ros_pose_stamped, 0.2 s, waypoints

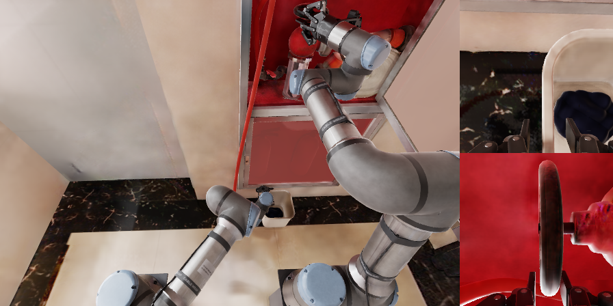R 750 -302 1254, 89 46 -1, 0 0 -100, 27. L 547 -248 180, 31 -5 -95, 1 -100 6, 40. Camera -87 -44 1570, 62 0 -79, -3 -100 -2
right_pose: {position: {x: 0.7497, y: -0.3018, z: 1.2536}, orientation: {x: -0.606, y: 0.368, z: -0.367, w: 0.602}}
right_gripper: {position: 0.0274}
left_pose: {position: {x: 0.5473, y: -0.2480, z: 0.1798}, orientation: {x: 0.988, y: 0.007, z: 0.155, w: 0.029}}
left_gripper: {position: 0.0397}

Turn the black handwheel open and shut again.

right_pose: {position: {x: 0.7501, y: -0.3017, z: 1.2544}, orientation: {x: -0.606, y: 0.368, z: -0.367, w: 0.602}}
right_gripper: {position: 0.0100}
left_pose: {position: {x: 0.5470, y: -0.2477, z: 0.1790}, orientation: {x: 0.988, y: 0.007, z: 0.154, w: 0.030}}
left_gripper: {position: 0.0404}
